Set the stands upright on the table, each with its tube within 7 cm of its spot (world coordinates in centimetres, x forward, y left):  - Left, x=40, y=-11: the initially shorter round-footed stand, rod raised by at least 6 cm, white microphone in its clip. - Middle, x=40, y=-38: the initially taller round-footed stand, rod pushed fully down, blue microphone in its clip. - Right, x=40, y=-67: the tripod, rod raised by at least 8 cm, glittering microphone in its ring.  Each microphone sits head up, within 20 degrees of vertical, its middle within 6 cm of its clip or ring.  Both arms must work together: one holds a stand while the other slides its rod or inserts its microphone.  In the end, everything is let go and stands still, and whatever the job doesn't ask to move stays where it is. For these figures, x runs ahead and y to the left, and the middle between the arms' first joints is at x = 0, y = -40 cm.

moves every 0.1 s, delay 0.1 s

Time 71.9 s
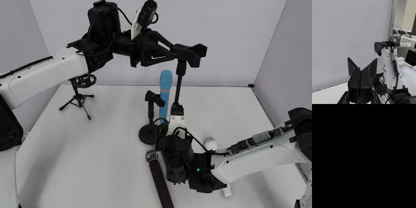C540 R510615366499508600400491499035 L510554364592499461461502408029

R501510501 L503511504
R501509500 L503511504498499503490
R500506481498502497518 L502510505498499503490
R500502463496504493518 L503509504497499503490
R513504458491500490521 L482513510496493502490
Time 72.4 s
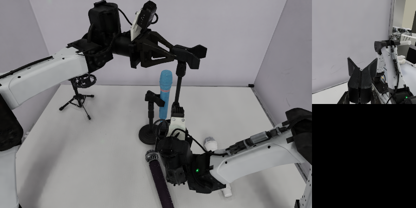C540 R510619365499510600400491500047 L510555364592500461461506408029

R526500460487496492510 L461517516495488502490
R551503475481492494510 L441521520495483502490
R562510485475488496500 L429509520497480500490
R561524488469488495506 L428498515502480496490
R553532491466490494500 L432495510504481495490
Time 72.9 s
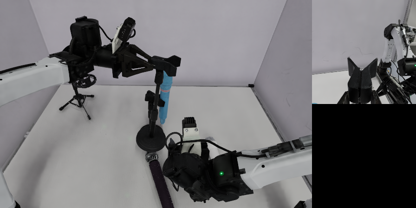C540 R521622352490530595401498490066 L494567373598503480480498402029

R543538490463494493500 L434502511503481496490
R541544487460496492500 L436510514499480497490
R541544485459499492500 L437516518497479498490
R540540483458500493500 L438518518497479498490
R537534480459500495505 L440520517497479497490
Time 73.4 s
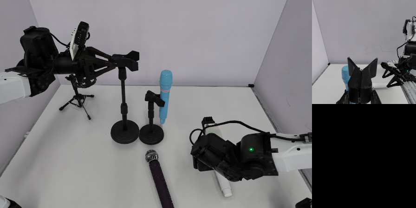C540 R539636351491570571401500487069 L467570379600500509509503400029

R533529479459500497505 L441522517498479497490
R529524477460501499500 L442526516498480497490
R525522476461500500500 L444528517498481497490
R523523475461499500500 L453529514499484497490
R523523474461499501500 L462529511499487497490
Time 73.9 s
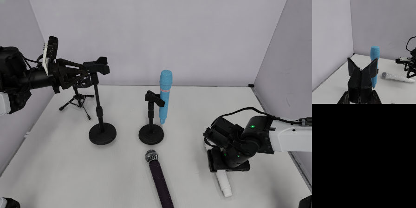C540 R554649344500596528400501497073 L443581388593500538538501407029

R514512481472497502500 L480527504500493497490
R503501488484495503500 L491528501500497497490
R495493494494493504500 L499530500499500497490
R493491499499494503500 L501534502497500497490
R494491502500495502500 L501527502496500497490
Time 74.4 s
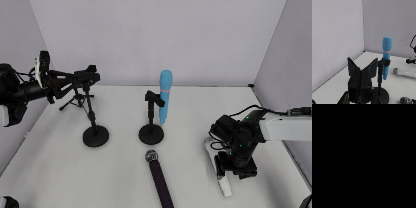C540 R560656339501600499400501500073 L435590390588498547547505412029

R495491503501496502500 L501524501495500498490
R496493503502496501500 L501524502493500499490
R498496501 L501524502492500499490
R500498500 L501524502492500499490
R500498501 L501524502492500499490
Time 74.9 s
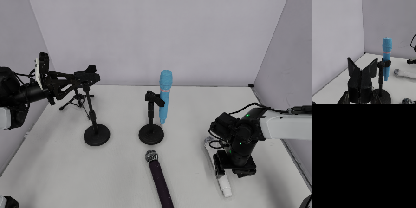C540 R559654339499600499400499497073 L435590389588495546547507412029

R500498502 L501524502492500499490
R500498502 L501524503491500500490
R499498502 L501523503491501500490
R499499501 L501523502490501500490
L501523502490501500490
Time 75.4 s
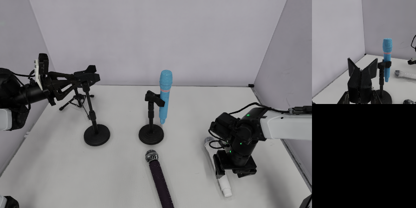C540 R559654339499600499400499496073 L435590389588493547547508412029

L501523502490501501490
L501523502490501501490
L501523502490501501490
R501514502 L500512502493500500490
R501527503500499499500 L500501502496500499490
R502540503 L499490502499499499490
R504551502499498497500 L499479502502499498490
R504540502499498497500 L495476500501499497490
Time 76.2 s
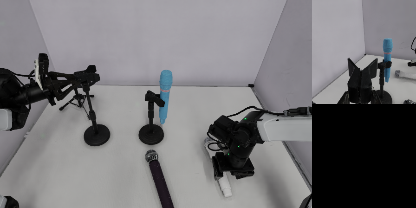C540 R558659339499600499400499495073 L435590390588493547547507412029

R501525504 L492474498501499497490
R500512505 L488475495499499496490
R502509502 L486477491497500495490
R504509499 L486480489497501495490
R505509498 L490482487498502495490
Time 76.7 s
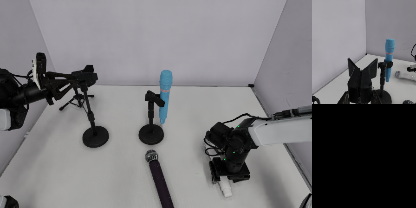C540 R558665341500600500400500494073 L432590390587493549549502413029

R505508497 L496487486498503496490
R505507497 L499493486497504497490
R503503498 L501499488494505497490
R502501499 L502503489491505497490
L502506490489505497490
